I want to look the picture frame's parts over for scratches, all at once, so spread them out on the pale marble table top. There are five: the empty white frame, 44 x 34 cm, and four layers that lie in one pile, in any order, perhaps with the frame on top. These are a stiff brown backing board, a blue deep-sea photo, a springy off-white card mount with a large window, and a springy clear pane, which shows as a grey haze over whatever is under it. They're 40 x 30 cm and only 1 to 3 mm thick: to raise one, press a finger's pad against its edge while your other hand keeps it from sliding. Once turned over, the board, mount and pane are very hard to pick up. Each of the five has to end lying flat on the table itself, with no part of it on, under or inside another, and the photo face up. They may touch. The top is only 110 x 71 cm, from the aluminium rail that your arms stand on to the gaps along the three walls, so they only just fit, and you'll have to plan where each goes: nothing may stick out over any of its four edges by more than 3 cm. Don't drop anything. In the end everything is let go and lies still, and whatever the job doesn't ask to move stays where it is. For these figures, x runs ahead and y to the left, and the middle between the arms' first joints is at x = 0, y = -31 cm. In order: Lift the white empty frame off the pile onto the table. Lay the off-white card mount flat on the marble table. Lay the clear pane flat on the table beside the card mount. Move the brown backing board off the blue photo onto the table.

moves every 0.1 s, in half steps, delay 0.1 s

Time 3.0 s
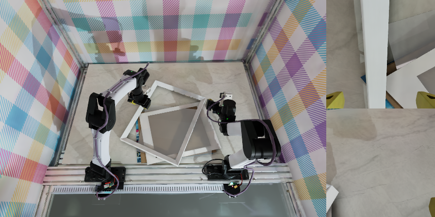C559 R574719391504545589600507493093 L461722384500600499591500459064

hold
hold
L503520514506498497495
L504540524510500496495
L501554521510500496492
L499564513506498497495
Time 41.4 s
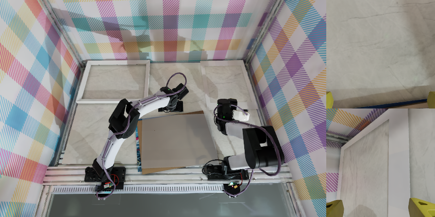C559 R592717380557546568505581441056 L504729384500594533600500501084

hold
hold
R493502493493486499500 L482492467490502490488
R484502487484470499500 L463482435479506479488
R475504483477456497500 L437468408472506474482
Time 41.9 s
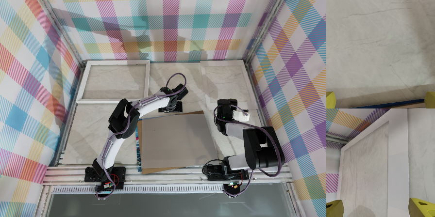C559 R593717379558545568506581441056 L504730383500595532600500501080

R468508484472448497500 L438434412477506466488
R465518484466444497500 L448420425486506460482
R462526482462442496500 L451434425487508462488
R460528480462440496500 L449462424487510465488
R458526477462438496500 L448480422486510466494
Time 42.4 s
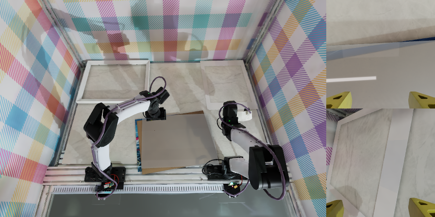C559 R589715375540554574524572435056 L484726364511599512599488503049

R456522479465438496495 L445496425489508469500
R455516480466438497495 L445504428492506472500
R453508484469438500500 L458508443496504476500
R455498489472438500500 L469510458497504480500
R455490491476436501500 L490506476500504483500
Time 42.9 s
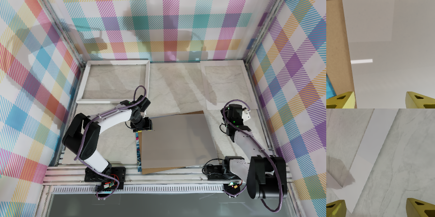C559 R584721368519570569546556431051 L469729349521598500598479506045

R455488489476436501500 L503504486503506486500
R455490486476436501500 L511494494506506489500
R453488487476436501500 L513488499506506489500
R453492484475438503495 L513486499506504489500
R456498482473438504495 L513486499506504489500
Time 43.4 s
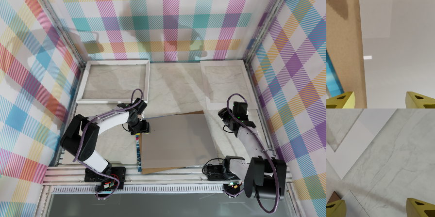C559 R579720365500581559567543440050 L467732346522597498597478506045

R458502477473440504500 L511486500507504490500
R458502477472440506500 L510488499506504492500
R456504476472440506500 L510488499506502492500
R456504476473440507500 L507492499503502494500
R455510472473440507500 L504496499
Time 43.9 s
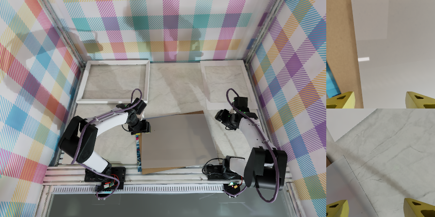C559 R573722360486590540585532457047 L468730346526597499597474505045

R452512469473442507500
R451512470473442507500
R449512469473442510500
R452512469473442510500
R452514466472442508500
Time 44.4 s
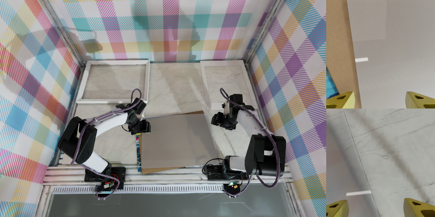C559 R568726355479596519595524481047 L468730346527596500596473504045

R456514476479452510500
R462512487483462511500
R473510493489476511500
R476508493489484511500
R480502494491490511500
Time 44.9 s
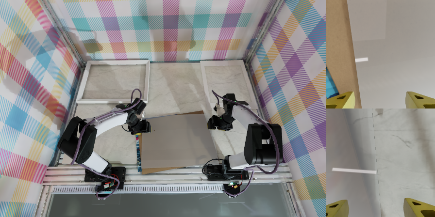C559 R564730351478597503598522500047 L468730346527596500596473504045

R482500496493494513500
R482498496493494513500
R482498496493496513500
R482498496493496513500
R482500496493496513500
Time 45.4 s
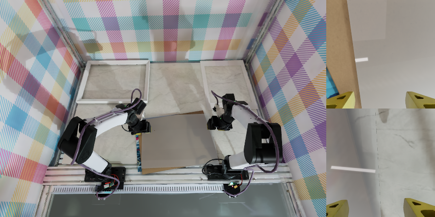C559 R564730351478597502597522502047 L468730346527596500596473504045

R484498499494496511500
R489496500497498508500
R493494501
R497496500
hold
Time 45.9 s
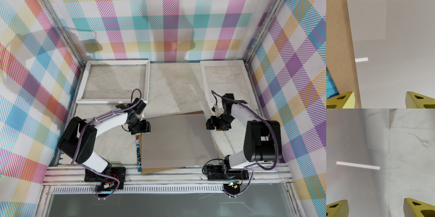C559 R561730350473596499596527503047 L468730346527596500596473504045

hold
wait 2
R494510506 L500510503503500500500
R490518510504500499500 L500518508504500499500
R487524513 L500522508
R489526511 L497524503
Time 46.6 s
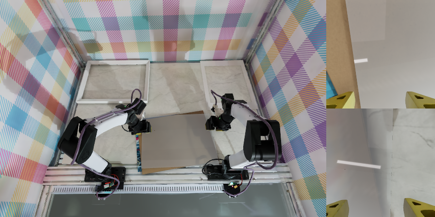C559 R561731350472596498596528504047 L468731346528596501596472504045

R493526507 L496526499499500501500
R496528501 L493528493
R497526497 L493524496
R499526490 L493522496
R499528487496504499500 L496518499
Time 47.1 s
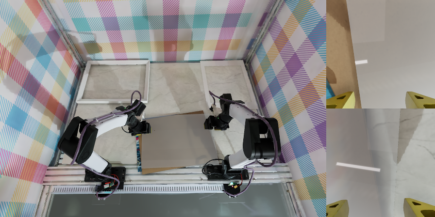C559 R560733352472596500596528505047 L468733346528596501596472503045

R499526487 L496518499
R499522490 L494518497
R499518490 L494518497
R497518492 L494514497
R499516493 L497508500
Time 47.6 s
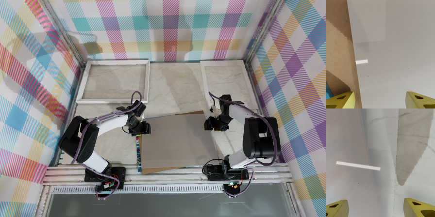C559 R560734351472596499596528504047 L468734346528596501596472503045

R499516493 L497506500
R500512494 L497506500
R500508497 L497506500
R500506500 L497506500
R500506497 L497506500
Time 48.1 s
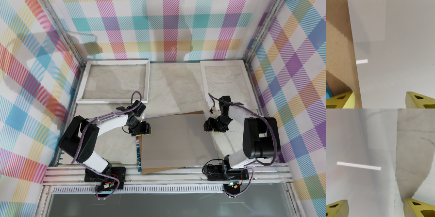C559 R559735350472596499596528503047 L468734346528596501596472503045

R500506497 L497506500
R493506496 L503506500
R487504496 L508504500
R480504494 L514504500
R479504493 L518502501
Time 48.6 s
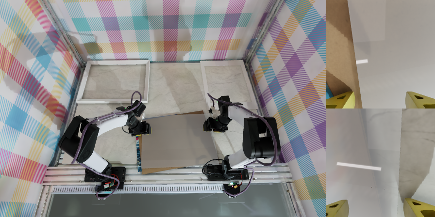C559 R558735350473596499596527503047 L468734346528596501596472503045

R480504494 L517502503
R480504494 L516502501
R484504493 L513502501
R479502490 L513502501
R473502490497500506500 L513502501
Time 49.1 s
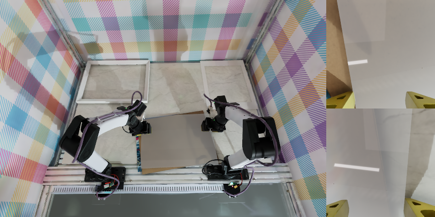C559 R556735350476597500597524503047 L468734346528596501596472504045

R470502490496498507500 L513502501
R472500491496498510500 L513502501
R473500490496498513500 L514502500
R473500490496498513500 L514502500
R473500490496498513500 L514502500
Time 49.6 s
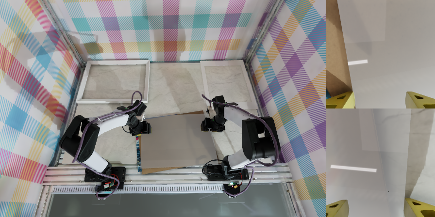C559 R556736350479598500598521502047 L468734346527596501596473504045

R473500490496498513500 L514502500
R473500490494496514500 L514502500
R473500490496496516500 L514502500
R473500490497496514500 L514502500
R472494483493496513500 L514502500
R473490476490496513500 L514502500
R465478476490492521500 L514502500
R453468479491488528500 L514502500
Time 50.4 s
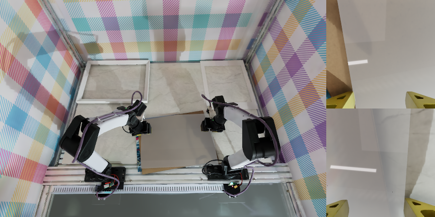C559 R556736350479598500598521502047 L468734346527596501596473504045

R455450477496490541500 L514502500
R456432479498492555500 L514502500
R456414479501496566493 L514502500
R458408480504496572493 L516502499
R455406486507496572493 L521500501499502496500
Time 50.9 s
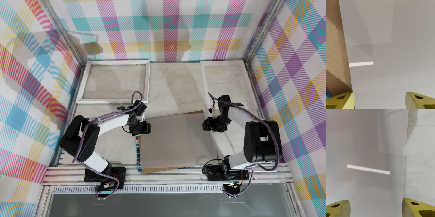C559 R557731349467594501594533501042 L468734346527596501596473504045

R452404489511496574500 L528498506500504492500
R452402494514498574495 L527496504500504486500
R451396496515500575500 L527494504500504480500
R452394497515502575495 L527494504503504475500
R462396499517504571500 L527492501501504470500
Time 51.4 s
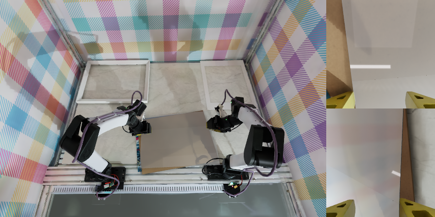C559 R554722348439579506579561499035 L468734347529596501596471504045

R473400504518506564500 L524492499503506469500
R479404504518508561500 L520492497501506470500
R482408504517508557495 L509496492499504476500
R483410506515510558495 L501500487499502482500
R489426508513510550495 L494504477496504490500
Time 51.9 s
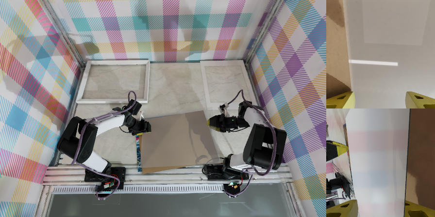C559 R551711348417554515554584500029 L470733348542591502590458505045

R494440511513512544500 L490508467490506499500
R501458510511510531483 L470504448483512508500
R504474507508506523484 L451500428476518516500
R503484500503504517481 L427486432477516517500
R501486499500504514489 L407472440480512517500
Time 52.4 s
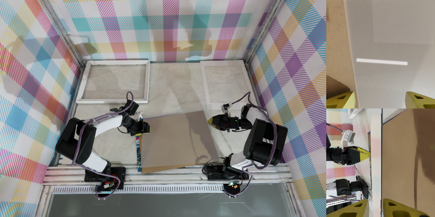C559 R551707350410538521540592502007 L467733346545589499589455501045

R503484497500504511500 L404460455487508516500
R504490496500504506500 L410452472496510513500
R504492496 L414448481501514510500
R504492496 L418448491504514510500
R504492496 L445454493504514507500
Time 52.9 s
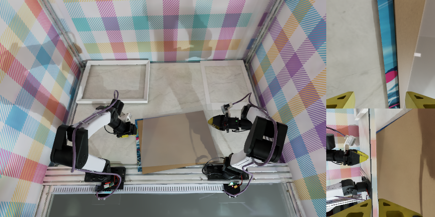C559 R551706350409534522535594501002 L449729342538592494592462503045

R504492496 L456460496504508507500
R503492497 L462466499504504504500
R500494497 L459466504504498504500
R500494497 L463466508506496503500
R499494499 L472466506506498503500
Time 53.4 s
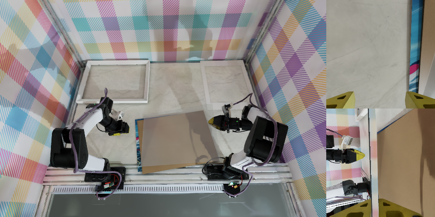C559 R551705350409534523535594500002 L440727344536593496593464502045

R499496499 L477468503506498503500
L480468503
L483468503504498504500
L482468504
L483470503503498503500
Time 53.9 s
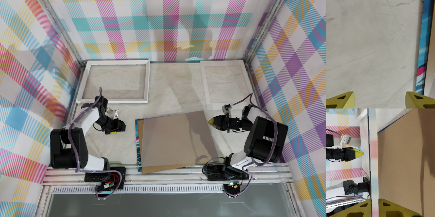C559 R551705349408533523534594500002 L436726346535594499594465503045

L486470500
L493472499
L497474494
L499474496
L499474496
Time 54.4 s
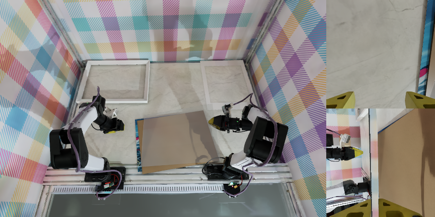C559 R551705349409533523534594500002 L434725347535594501594465504045

L499474496
L500478494
L500486492
L501494493
L500498497
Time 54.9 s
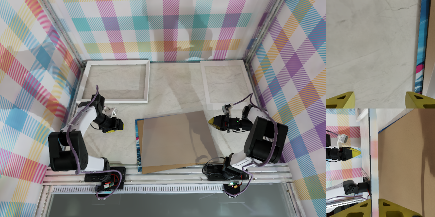C559 R551705349409533523534594500002 L434722346534594501594466504045

hold
hold
hold
hold
R507462524500508511498
R511426548500516523498
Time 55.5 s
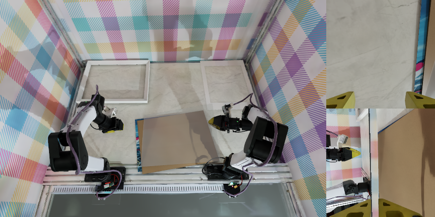C559 R551705349408533523534594500002 L434722346534594500594466504045

R518402581510524527498
R522392605518530530498
R497414568507536533498
R472434528497538537498
R459454518491542537498
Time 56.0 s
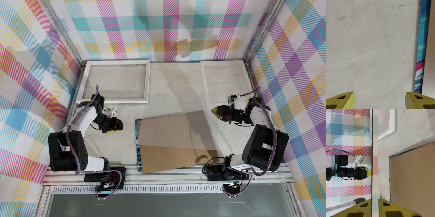C559 R554693360411524538527596503002 L434722346534594500594466504045

R455462531493548535498
R456458549499558530498
R457450565507570524498
R460440576514580520498
R469430585520588520498
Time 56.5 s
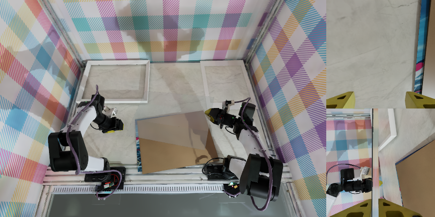C559 R545697359416523549520597488002 L434722346534594500594466504045

R484422595523592520498
R507420603525594517498
R517428599524592513498
R517438591524588510498
R517438588524586510498
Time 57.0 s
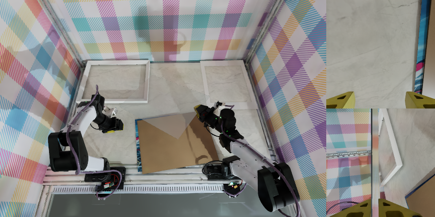C559 R534696366436523573516597483002 L433722346534594500594466504045

R514424588528586511498
R510406589534584514498
R505394588538584518498
R504406583535584518498
R503416579532582518498
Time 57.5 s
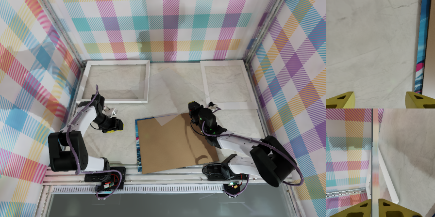C559 R528700377471529591519595476002 L433722346534594500594466504045

R498430575528580520498
R497442571525578520498
R501458558521574518498
R508476545516568513498
R511480531513554513498
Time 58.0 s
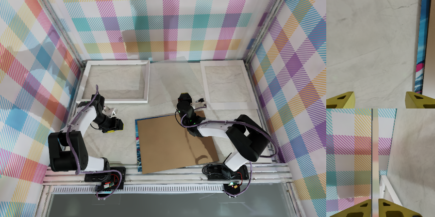C559 R522697389504523597511597476002 L433722346534594501594466504045

R507478524514542511498
R507476516514530511498
R506474511514524511498
R507476507513520510498
R506476508514518509498
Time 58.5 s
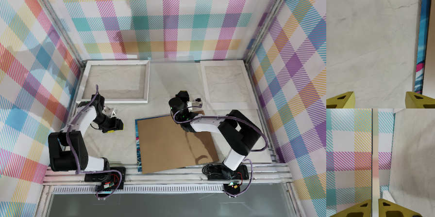C559 R522698392518523596507597475002 L433722346534594500594466504045

R503474508514516509498
R503474508516516510498
R501474507516514510498
R504478504513512507498
R506482503510510507498
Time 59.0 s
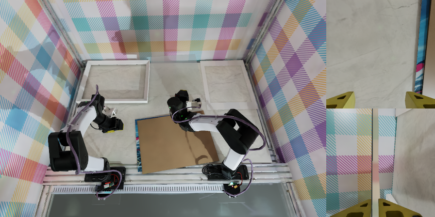C559 R522697392522521595505597478002 L433722346534594500594466504045

R504488501507506504498
R501494501
hold
R500504500
R499506499
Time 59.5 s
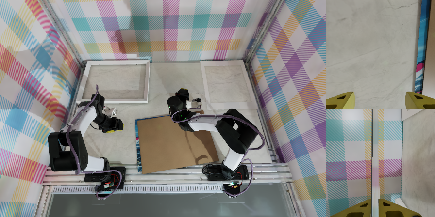C559 R523694393525517595501598482002 L433722346534594500594466504045

R499504499
R499504499
R499504499
R499504499
R499504499
R499504499
R500504500
R500504500
R500504500
R500504500
R500504500
R500504500
R500504500
R501504499
R501504499
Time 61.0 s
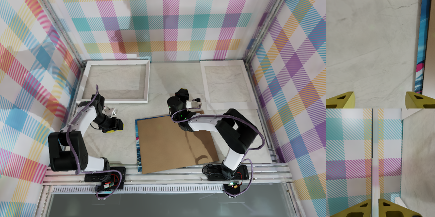C559 R523694393524517595501598482002 L433722346534594500594466504045

R501504499
R501514513489500503498
R501526527480498508498
R500536531486500511498
R500538531496502516498
R499548518506504514498
R497542511513504516498
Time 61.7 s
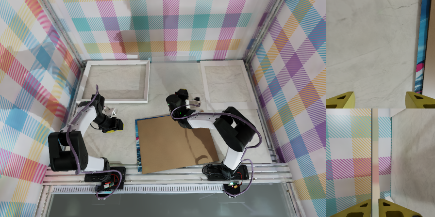C559 R522701396523525594501597474002 L433722346534594500594466504045

R504548499511504511498
R511556489504504504498
R517564483499504499498
R514548486
R503544489496500501514
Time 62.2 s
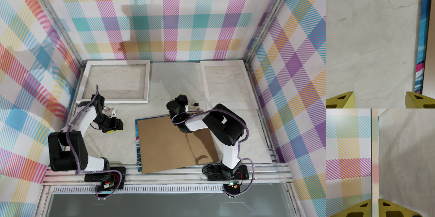C559 R523713395522526594501596474002 L433722346534594500594466504045

R494552489490496499510
R493562487482488499523
R493568484476480499515
R499566482467474501525
R506562483462470501517
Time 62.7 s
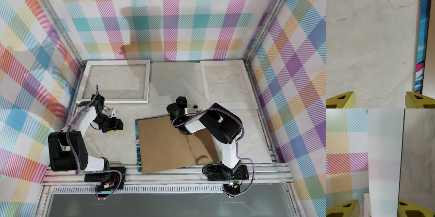C559 R521721393516532593503595468031 L433722346534594500594466504045

R511548486459472507523
R516528490462476513514
R510506487466478517516
R510510476466480517509
R516508465472486514507
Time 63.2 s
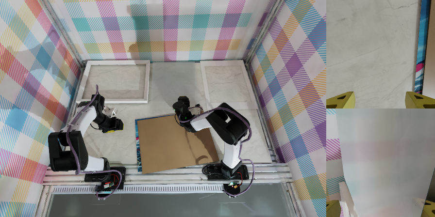C559 R522727392500551586505586449063 L433722346534594500594466504045

R524510456475492511500
R531514441475498500500
R536518428472500491500
R530518439477502491500
R509466455493500501488
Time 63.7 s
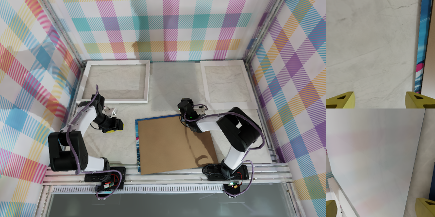C559 R526727385494561579506579439067 L433722346534594500594466504045

R486416469508498514488
R486418480511500514493
R494446489508502511500
R507488493
R510502493
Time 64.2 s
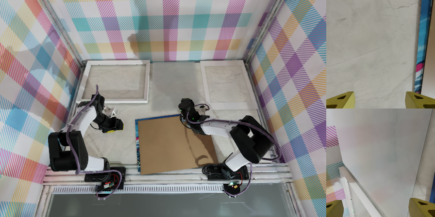C559 R523717381489558581503582442056 L433722346534594500594466504045

R508500494
R507498496
R506496497
R506494500
R504492501
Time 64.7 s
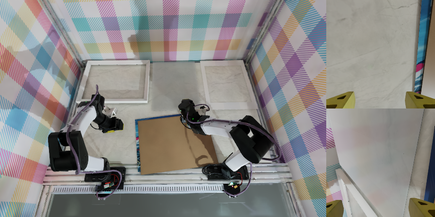C559 R524718380490560580503580440056 L433722346534594500594466504045

R504492501
R501492501
R501496501
hold
hold
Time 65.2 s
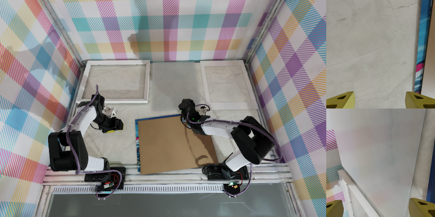C559 R524717380490559580502581441056 L433722346534594500594466504045

hold
R509502492496486493500 L538498501503488503500
R518504484492470489500 L575496504504476507500
R524508476489456483500 L605502506507470507500
R527516473484448479500 L606508507510462507500
R518522468482442476500 L593522503508466509500
R514526463479438476500 L589530499507474507500
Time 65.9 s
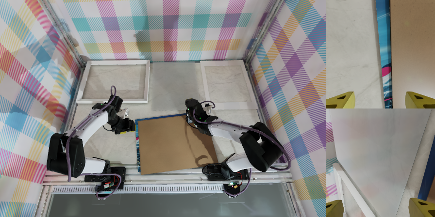C559 R530715379483562577515579440056 L452722344533594502594467507045

R514526460479436476495 L565538492503482508500
R514528458479436476495 L542548486499486510500
R513526456480434477500 L510548490497486511500
R511522455480434480500 L493538496500488511500
R511516458482434482500 L487524504503490508500
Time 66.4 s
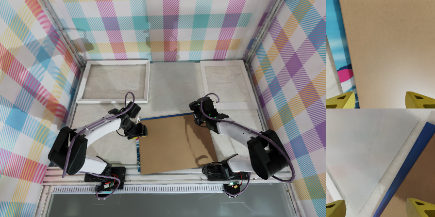C559 R536718374472573563543568441052 L465728340531595500594469511045

R509506460483434483500 L489516506504492510500
R506498466484434484495 L487514504503494508500
R506494469486434486495 L489514503503494508500
R509498466484434487500 L489512503504494507500
R513506462482434487500 L489512503504494507500
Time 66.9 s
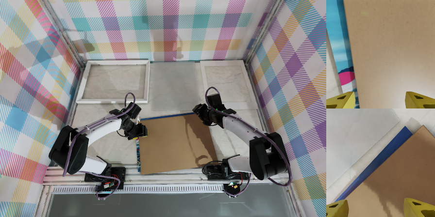C559 R542720369466582545569555453047 L464729340530595501595470513045

R516516459479434484500 L490510501503496506500
R517522455477436486500 L493506501
R520524455477436486500 L497502503
R521524453477438489500
R524524453477438489500
